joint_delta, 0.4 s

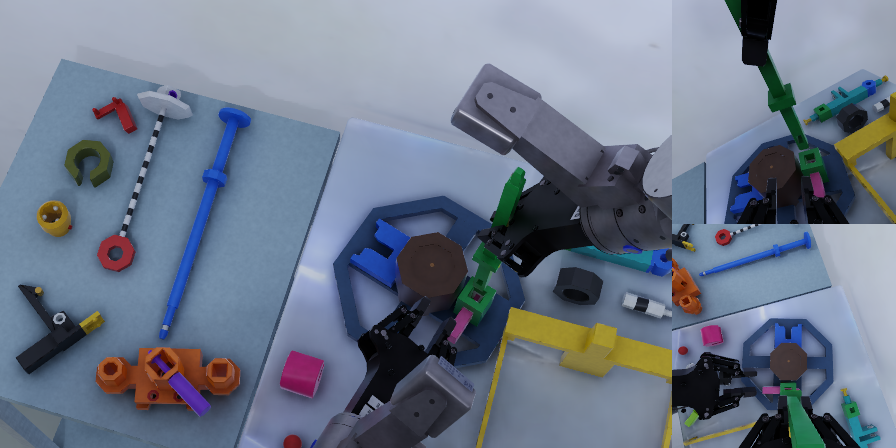R joints 95 40 -88 -88 51 53 49, 488 -55 209, 14 48 -86, 96 -28 0, 12. L joints -4 13 56 -115 -7 43 41, 433 -22 99, 93 -22 -30, -31 -89 -33, 23. Camera 104 -29 1031, 39 12 -91, 29 -96 0

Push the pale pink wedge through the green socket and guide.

R520500471501527488486488 L576425411500379485474501
